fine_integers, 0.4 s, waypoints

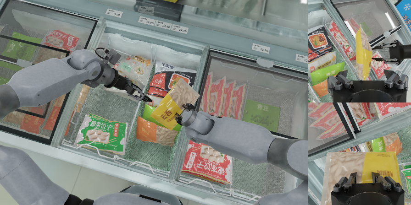R 497 -25 150, 44 26 -86, -85 43 -31, 36. L 483 120 258, 10 -65 -75, -56 -66 50, 89. Camera 101 -14 1254, 34 9 -94, 25 -97 0
49654,-2535,15028,-14499,21725,-418,3563,48287,11982,25812,23658,-6764,3917,8864

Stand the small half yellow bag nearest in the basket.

47642,-420,15055,-13579,22029,294,0,48409,12116,25851,23670,-6753,3963,8934
